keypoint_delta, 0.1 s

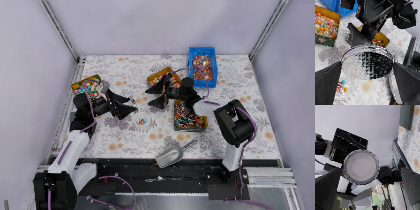R -50 758 481, -98 7 19, 6 100 -4, 98. L -137 720 423, 87 6 48, 46 -43 -78, 85. Camera 960, -1 87 50, 100 2 0

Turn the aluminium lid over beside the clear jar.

R509492455486538508540534557 L523492490481553562456567495
